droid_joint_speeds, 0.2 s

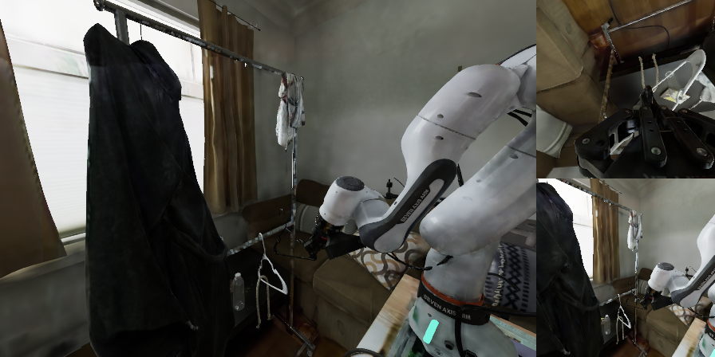R joints -10 -27 42 -175 -16 172 61, 352 134 451, 42 -13 -90, 25 97 -3, 6. Camera -32 646 862, 78 -60 -19, -61 -79 0

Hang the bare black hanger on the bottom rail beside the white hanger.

[-1.66, -0.07, 1.62, 0.19, -0.23, 0.70, 0.28, 1.00]
